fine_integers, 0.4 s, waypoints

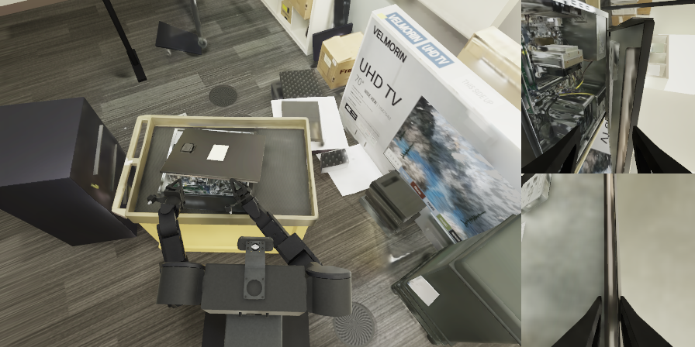R 472 119 310, 63 61 49, -62 2 78, 17. L 442 343 307, 95 -4 -32, 32 0 95, 48. Camera -120 -16 1425, 49 1 -87, 3 -100 0
47212,11865,31023,2114,12033,16762,1744,44179,34320,30707,14640,14132,10013,4781

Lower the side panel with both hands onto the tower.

46918,12148,30338,2097,12241,16743,28,48253,34119,32080,15214,14387,9775,4572
